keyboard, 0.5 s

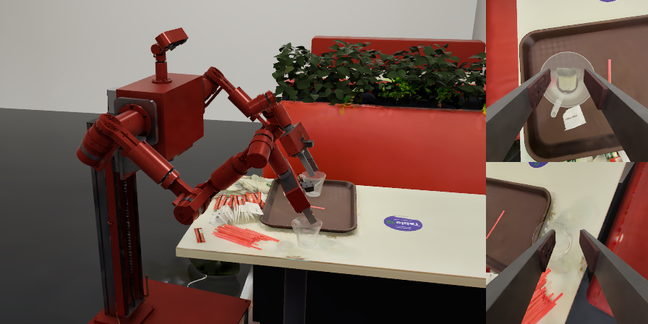R 192 700 1472, 47 85 26, 18 20 -97, 32. L 251 723 1893, 50 84 -18, -34 0 -94, 47. Camera 818, 0 34 94, 100 0 0

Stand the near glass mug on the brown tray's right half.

R> x1 L> a1 r17 x1
